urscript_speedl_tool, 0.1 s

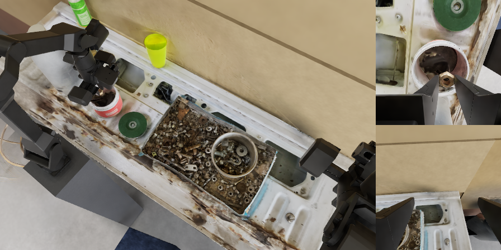R 320 525 152, 47 62 63, 80 1 -60, 86. L -288 793 480, 1 100 -3, -37 -2 -93, 17. Camera 914, 0 91 41, 100 0 0

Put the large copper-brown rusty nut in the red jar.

speedl(in_tool([0.000, 0.000, 0.000, 0.00, 0.00, 0.00]), a=5) # right
rq_move(1) # right
speedl(in_tool([0.000, -0.019, 0.186, 0.00, 0.00, 0.00]), a=5) # left
rq_move(255) # left
